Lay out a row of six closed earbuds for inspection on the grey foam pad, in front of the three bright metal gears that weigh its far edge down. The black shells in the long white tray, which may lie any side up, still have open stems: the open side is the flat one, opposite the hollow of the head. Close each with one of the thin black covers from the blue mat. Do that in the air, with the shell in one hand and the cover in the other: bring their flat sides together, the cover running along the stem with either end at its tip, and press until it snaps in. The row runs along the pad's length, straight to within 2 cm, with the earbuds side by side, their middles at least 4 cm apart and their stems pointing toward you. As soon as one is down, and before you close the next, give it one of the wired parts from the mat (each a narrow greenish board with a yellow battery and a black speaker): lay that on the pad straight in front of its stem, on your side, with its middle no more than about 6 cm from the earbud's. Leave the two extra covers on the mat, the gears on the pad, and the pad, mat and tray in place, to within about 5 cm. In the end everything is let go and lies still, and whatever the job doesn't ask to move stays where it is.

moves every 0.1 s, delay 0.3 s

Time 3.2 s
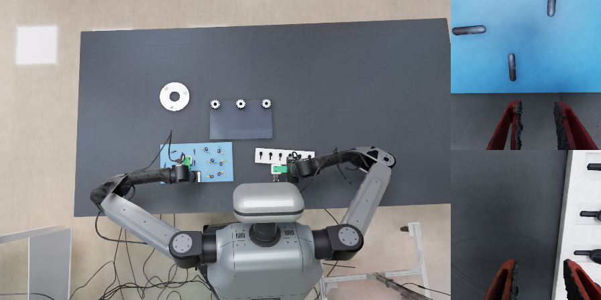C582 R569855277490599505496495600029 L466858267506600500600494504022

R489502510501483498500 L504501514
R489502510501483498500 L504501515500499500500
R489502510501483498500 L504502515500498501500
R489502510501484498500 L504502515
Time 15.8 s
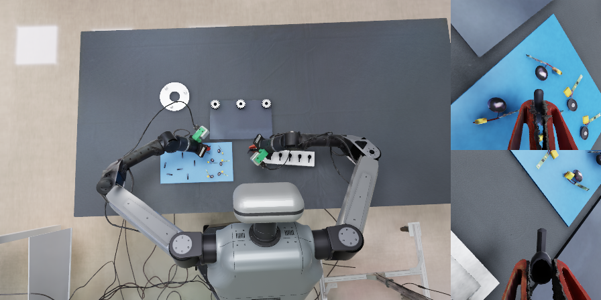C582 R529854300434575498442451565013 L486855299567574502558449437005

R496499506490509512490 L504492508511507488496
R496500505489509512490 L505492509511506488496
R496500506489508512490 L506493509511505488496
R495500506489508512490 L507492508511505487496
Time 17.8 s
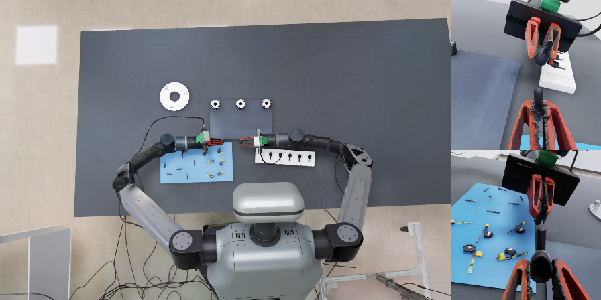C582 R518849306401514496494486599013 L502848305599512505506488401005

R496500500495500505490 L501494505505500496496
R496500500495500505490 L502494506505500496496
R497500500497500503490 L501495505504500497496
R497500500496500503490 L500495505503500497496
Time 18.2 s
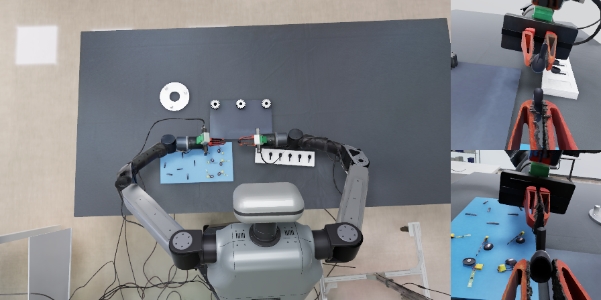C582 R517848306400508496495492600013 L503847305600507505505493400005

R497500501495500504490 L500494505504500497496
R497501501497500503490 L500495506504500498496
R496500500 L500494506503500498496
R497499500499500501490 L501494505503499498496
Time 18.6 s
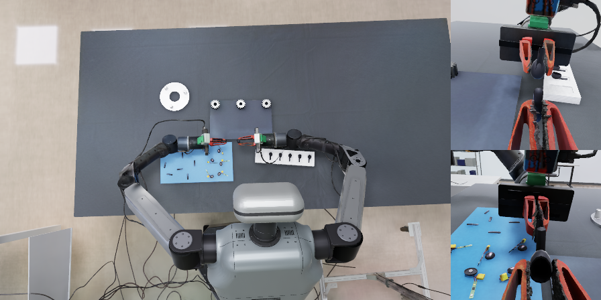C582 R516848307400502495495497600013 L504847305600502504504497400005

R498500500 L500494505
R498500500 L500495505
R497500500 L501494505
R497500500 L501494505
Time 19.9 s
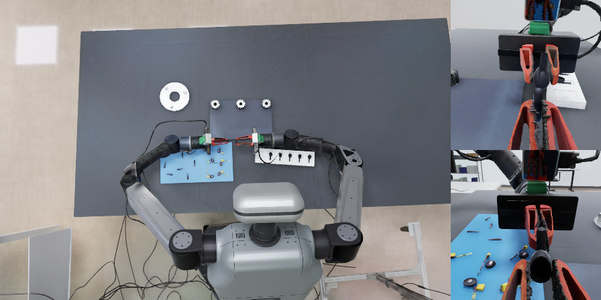C582 R513848306400500495495498600013 L506847306600500505505499400005

hold
hold
hold
R499500500 L500498499
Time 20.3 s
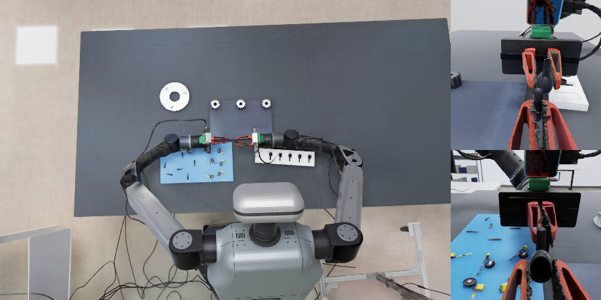C582 R513848306400500495495499600013 L506846307600500505505500400005

L500498498
R498500500 L501497497
L499497499
L499497499
R499500500 L500498498
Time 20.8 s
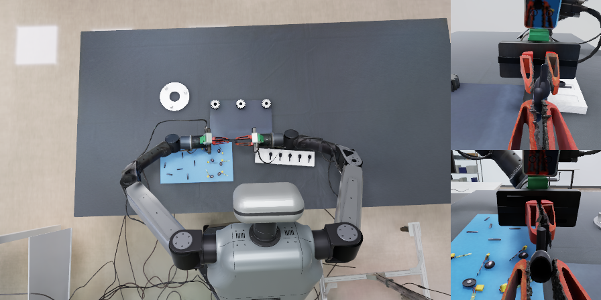C582 R513848306400500495495499600013 L507845306600499504504500400005

L500498498
R498500500 L500498498
L499498498
L500497498
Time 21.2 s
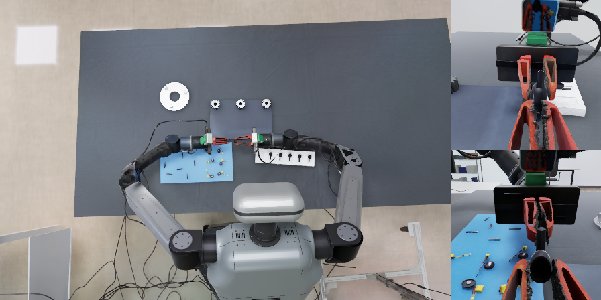C582 R512848306400500495495499600013 L507844305600499504504501400005

R498500500 L501498499
R497500500 L501499500
R497500499 L501500500
hold
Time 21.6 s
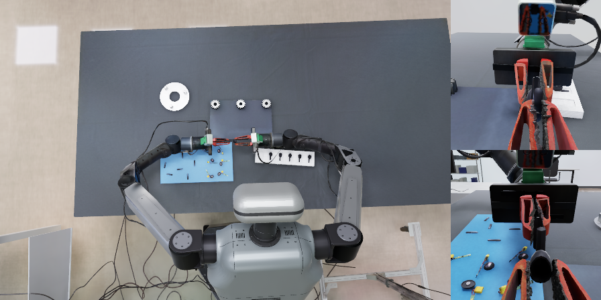C582 R512848306400500495495499600013 L508843305600499505505501400005

hold
hold
hold
R499500500 L501501500
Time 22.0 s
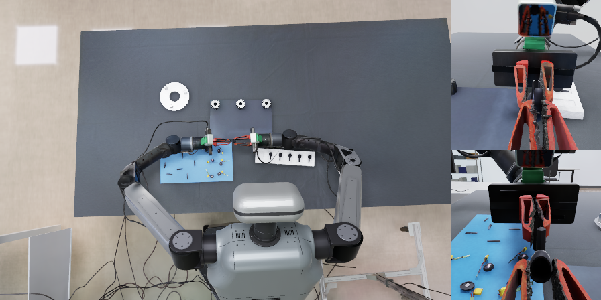C582 R511848306400500495495499600013 L508843305600500505505501400005

L501501501
R498500500 L502501501
R497500500 L503501500
R496500500 L504501500
R496500500 L505501500
R496500500 L505501500
R496499500 L506500499
R496499499 L505500499
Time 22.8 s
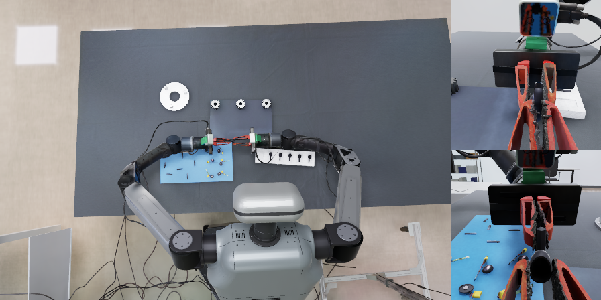C582 R510848306400501495495499600013 L508843305600500505505501400005

R497499498 L505500498
R497498498 L505500498
R498499499 L504500498
R498499499 L503500499
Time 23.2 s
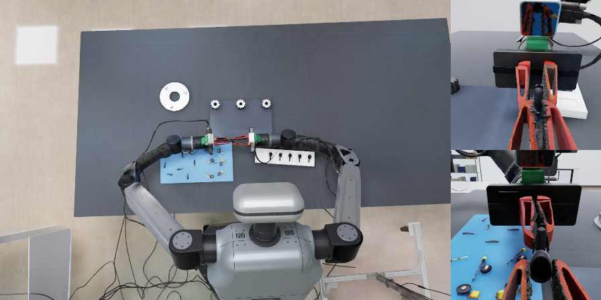C582 R510848307400501496496499600013 L508843306600500506506501400005

R498499499 L503500499
R498499499 L503500499
R499499499 L503500499
L503500499
R498499499 L503499499
L503499499
L502499499
L502499499
L502500499
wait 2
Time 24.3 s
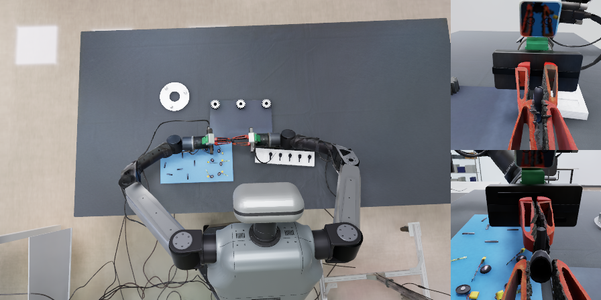C582 R510848307400501496496499600013 L509844306600501506506501400005

hold
L502499499
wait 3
R501500499 L500499500500501500521
R502500499 L499499499500501500521
R502500500 L498500500500500500514
R508502503 L489503504
R510503505 L486505505500497502500
R510503505 L486505505500497502500
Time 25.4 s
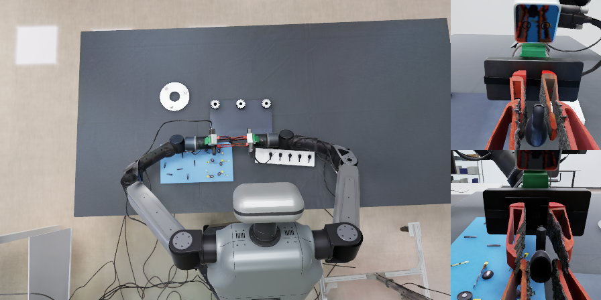C582 R507847305400500494494499600013 L513842304600498502503501400024

R510503505 L485505505500497503500
R508503504 L488504504500498502500
R506502502 L492502503
R503501501 L497501501
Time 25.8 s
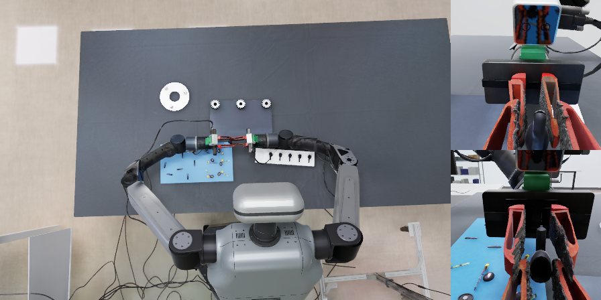C582 R508847306400500495495499600013 L512843304600499503503500400024

L498501501
hold
hold
hold
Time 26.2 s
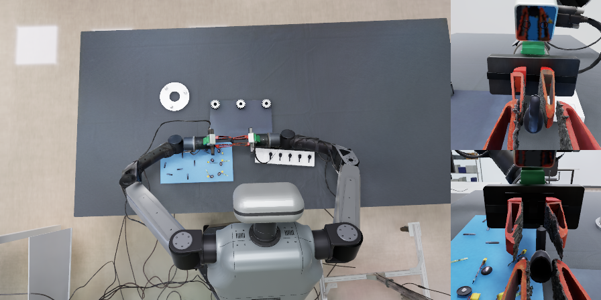C582 R509848306400501495495499600013 L510843305600499504504500400024

hold
R505500501 L495500500
R510500501 L490500500
R507502504503500499490 L487502498
R501503508507501497490 L487503495
R494504510513501495490 L490505491497499507500
R491503513517501493490 L493508487493499512500
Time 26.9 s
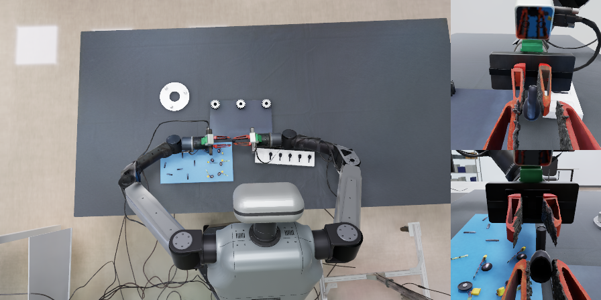C582 R512848307400501496496498600013 L507843304600499504504500400024

R489502512518500493490 L494505485493498514500
R489502511518500493490 L494503488494498514500
R488502511518499493490 L494501488495498514500
R488501511519499493490 L495502488495497514500
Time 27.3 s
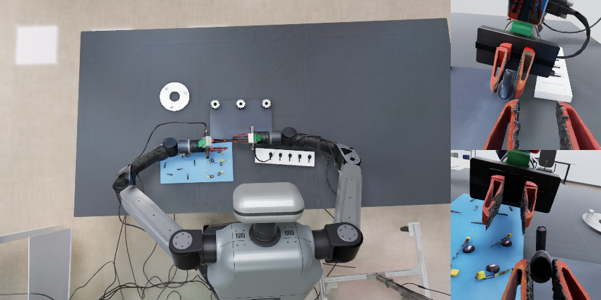C582 R510851311401511499496477597013 L504847300599514506507492401024

R487500511518499492490 L496502488495497514500
R488501510518498492490 L497502488495497514500
R487500509519497493490 L498501488497496514500
R487500509517497493490 L498501487497496513500
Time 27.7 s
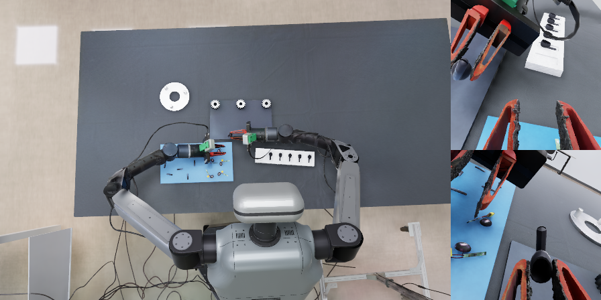C582 R507854316403522503492453588013 L502850295593536507514482403024

R487501510517497492490 L498501487497497513500
R487500511518497492490 L499502488496496514500
R487500511518496492490 L500502487497496513500
R488501511518495492490 L500501487498496513500
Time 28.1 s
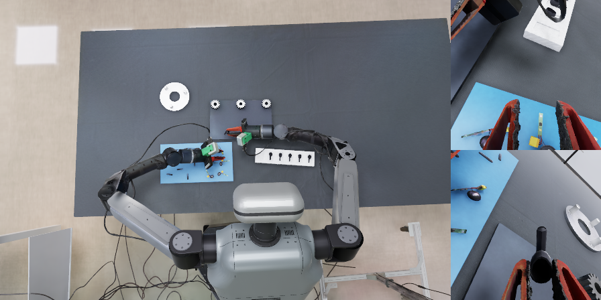C582 R503855320406534506480432571013 L500853290581557510528476407024

R488502511518495491490 L500502486497495513500
R488502511517495491490 L501501487497496513500
R487501511517495491490 L502502486497496513500
R488502511516495491490 L504501486497495512500
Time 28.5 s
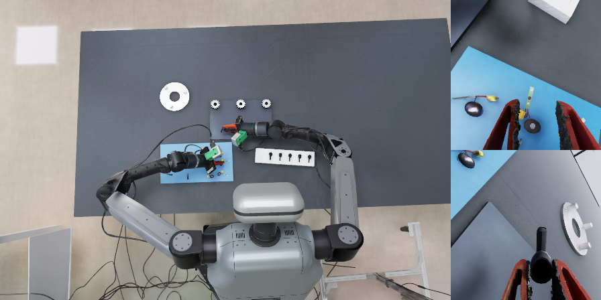C582 R499857325410543511468420550013 L498856284566574512542476412024

R488502510516494491490 L505501486498495511500
R489502509515494491490 L506502487498496511500
R491500507510496494490 L507500490499498507500
R491501506508496495490 L508500491500499505500
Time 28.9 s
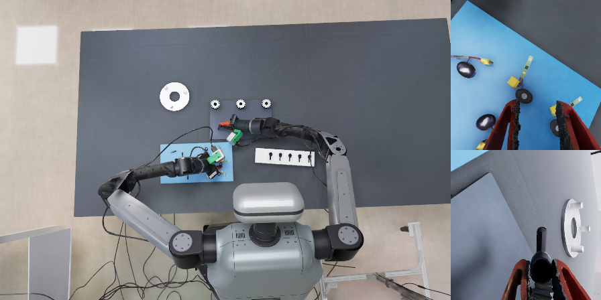C582 R496859328415550515456416531013 L496858280551585514554480418024

R493503507510496493490 L504502491499497507500
R492503507510496493490 L505502489498497507500
R493500504506497497490 L508500491499499503500
R494500504505498497490 L508500493500500501500
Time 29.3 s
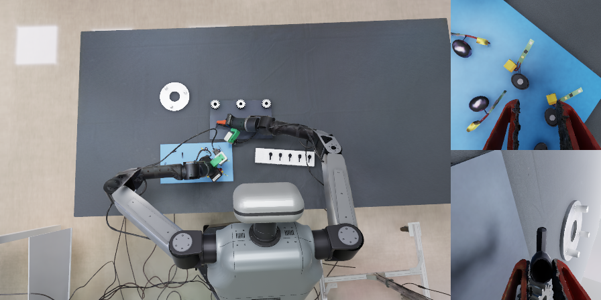C582 R494860331419556518445417513013 L495860277537592515563487423024

R496502505507497496490 L505501494499500502500
R495501505506497496490 L505501493499500503500
R495501504505498496490 L505501494499499502500
R496500504505498497490 L506501493499499502500
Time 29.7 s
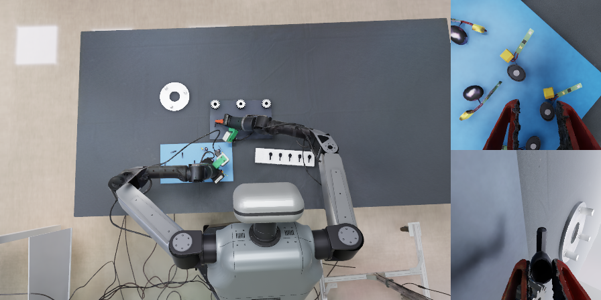C582 R492861332421558519441419505013 L496860276533593515565489425024

R496501503504498497490 L504501494500499503500
R497502503504498497490 L506501493500499502500
R496501503505498497490 L506502493499499502500
R496501503504498497490 L505502493499499503500
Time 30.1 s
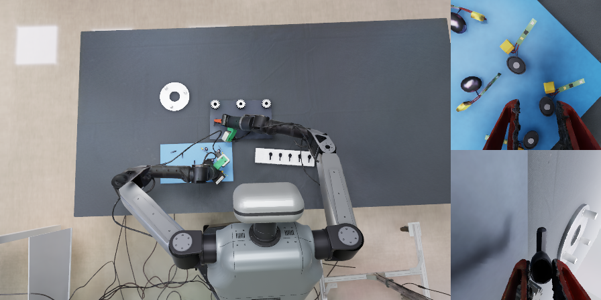C582 R492862334424561521437422498013 L495861275527595515569492428024

R496502503504498497490 L505501494500499502500
R497501502503499498490 L506500495
R497501502503499498490 L505501495499500501500
R498502502503498498490 L504502495499499502500
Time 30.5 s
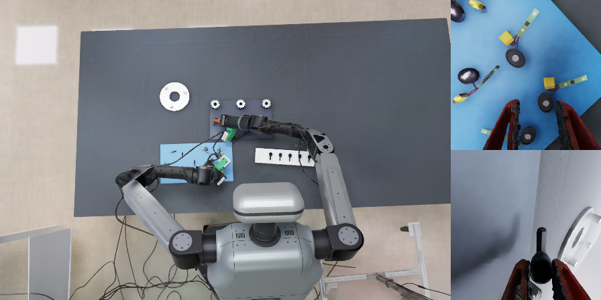C582 R491863334425563522435425493013 L495862274522596516571495430024

R498502501502498498490 L506501495
R498502501 L505502495500500501500
R497502500501499499490 L503502496500499503500
R497502500 L505501495
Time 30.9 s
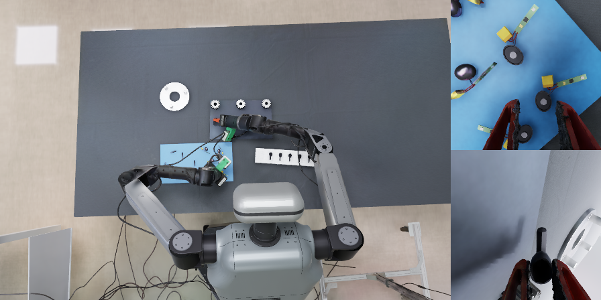C582 R491864335426564523433427488013 L496863272519597515572496431024

R498503500 L507501496499500501500
R498503501 L504503496500499502500
R498502500 L505502497
R498503499 L505502496
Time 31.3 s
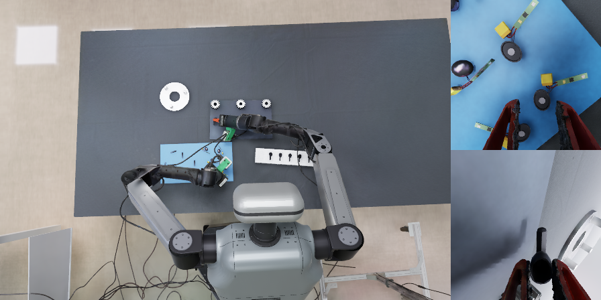C582 R490864335427564523433427487013 L495863272515598516574500433024

R498504499 L504503497
R498504499 L503502498
R498503498 L503501498
R498501498 L503501499
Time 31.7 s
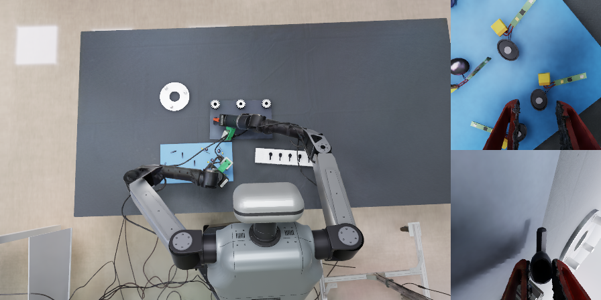C582 R491865336427564523432428487013 L496864271514598516574501433024

R498501499 L503501498
R498501499 L503500499
R498501499 L503500499
R498501499 L502500499
hold
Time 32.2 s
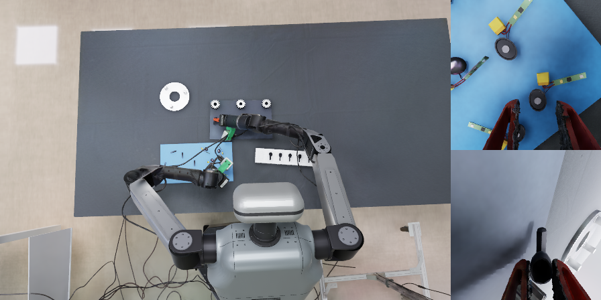C582 R490866336427564523432428487013 L496865271514598516574500433024

hold
hold
hold
R500500500501500500516 L500501500499500501500
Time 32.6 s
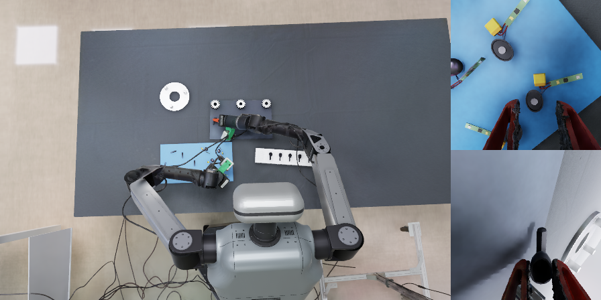C582 R490866336427564523432428487013 L496865271514598516574500433024

R500500499500500500516 L499502501
R501499499500500500511 L499503502498501501500
L498504501498501502500
R504499499 L499504502498501502500
R504498498 L500503501
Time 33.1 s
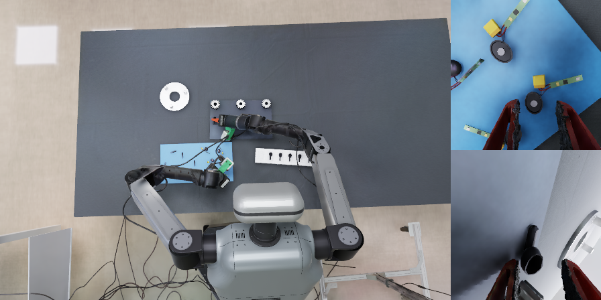C582 R490865336426564523433427486027 L496866271513598514574500433024

R506496498 L499502501499501501500
R508496500 L499502501
R508495501 L499502501
R507496500 L499502501
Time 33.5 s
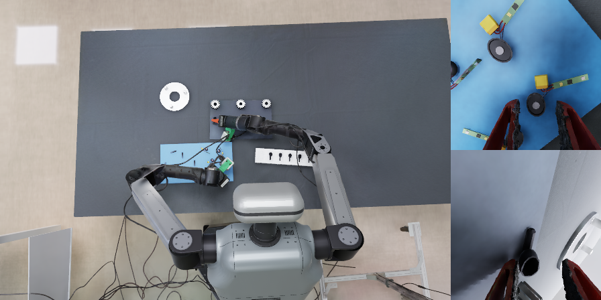C582 R490865334426564523433427487027 L496867271512599512573500431024

R506495500
R506495501 L499502500
R506495502 L499502500
R506494502 L499502500
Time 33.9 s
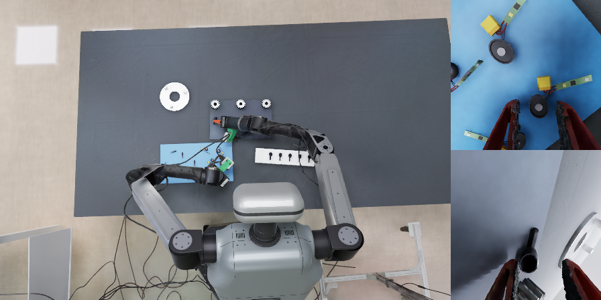C582 R492865333427564522433427487027 L496867271511599512573500431024

R505494502
R505494502 L499502500
R504495502
R504496503
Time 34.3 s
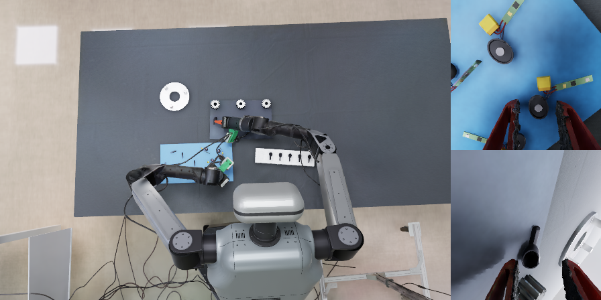C582 R494864333427564522433427487027 L496868271511599512573500431024

R504495502 L499501501
R505495502 L499502501
R505495502
R505495502
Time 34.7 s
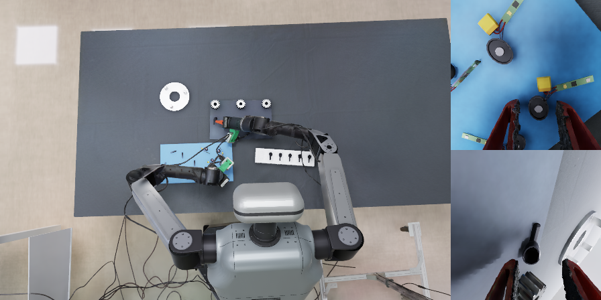C582 R495863333427564522433427487027 L496868271511599512573500431024

R505494502 L500501500
R505494502
R504495502 L500501499
R503496502
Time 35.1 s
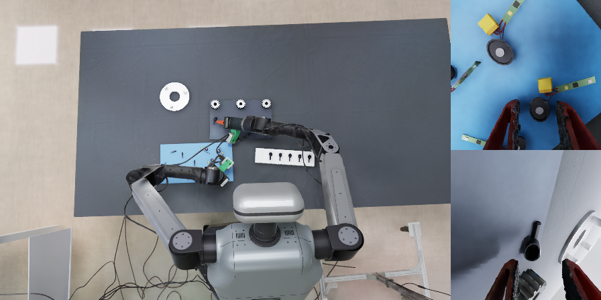C582 R496862332427564522433427487027 L496869271511599512573500431024

R502497502
R502497503
R502497503
R502497503
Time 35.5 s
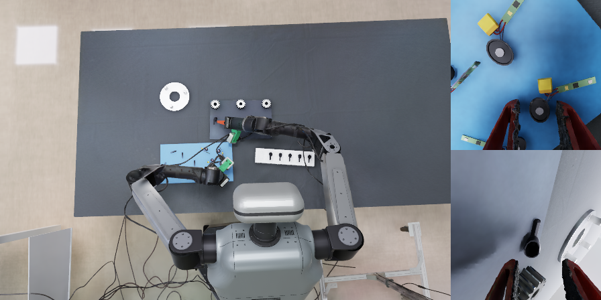C582 R496862333427564522433427487027 L496869271511599512573500431024

R501497502
hold
hold
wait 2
L500501500499500501476
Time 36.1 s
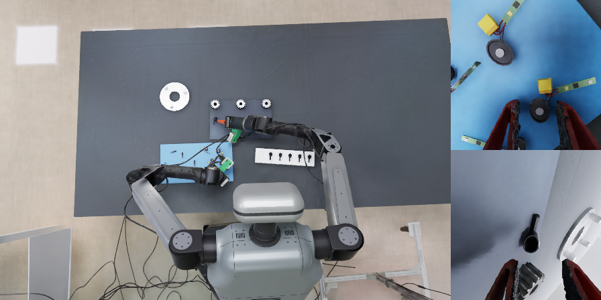C582 R497861333427564523432427487027 L496869271511599512573500431024

L500500500499500501476
L501500498499500500489
L501500499499500500489
L501500499499500500489
hold
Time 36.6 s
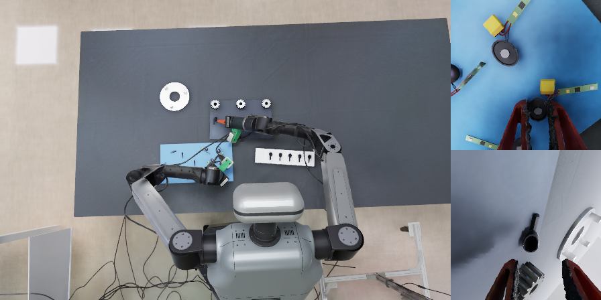C582 R497861333427564523432427487027 L495869272510599513573501431012

hold
hold
hold
hold
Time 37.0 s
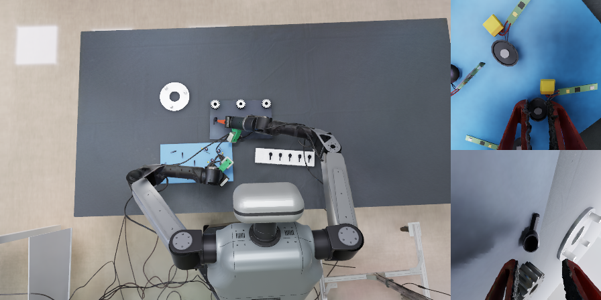C582 R497861333427564523432427487027 L495869272510599512573501431012

R504499496 L500496500
R509497493 L500491501
R513497492499500498500 L500487505
R514499493498501495500 L499485511
R512497493498501495500 L499484514502494500490
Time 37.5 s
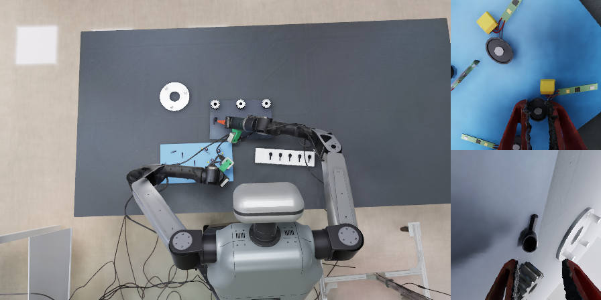C582 R498860331426564523433427486027 L496869270510599509573499431012

R511496492499500496500 L499485514501488500490
R512498492499500495500 L498487517502487500490
R513499493498500495500 L498488518502488500490
R512498493498500495500 L498490519501487500490
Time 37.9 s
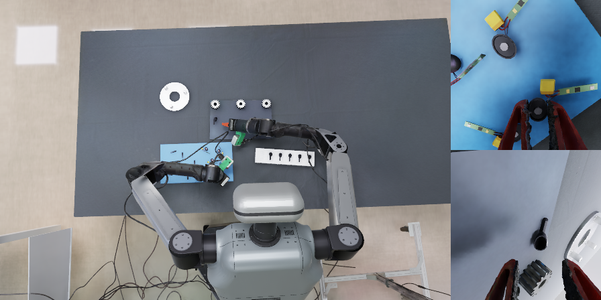C582 R503859328431569522428432489027 L496864272510599508579497439012

R512498492498501495500 L498492521501487500490
R512499491498500496500 L498493521502487500490
R511499491498500496500 L497493520502487500490
R513500493498501495500 L498494519501487500490
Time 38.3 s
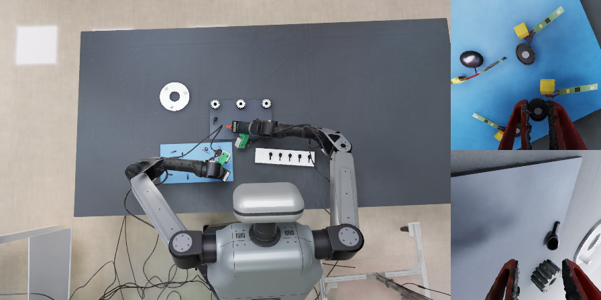C582 R508859325437575520423437492027 L496862275509599507589495455012

R512500492498500495500 L498495520501486500490
R511500491498500495500 L498495521501487500490
R512501491498501495500 L497496520501487501490
R511501491498500495500 L497496521501487501490
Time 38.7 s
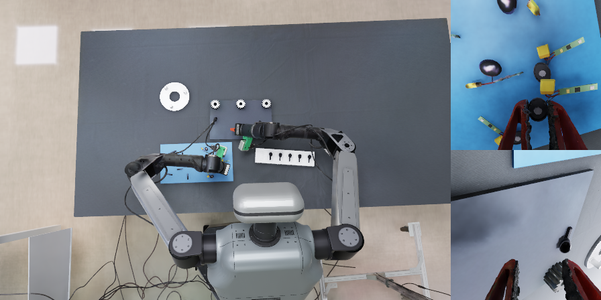C582 R513859322442580519418443493027 L495862280509599506596493474012

R512501492498500495500 L498495520501487500490
R512500492498500496500 L498495520502486501490
R512501491497501496500 L497495520502487501490
R512502491497501495500 L498496519501487501490
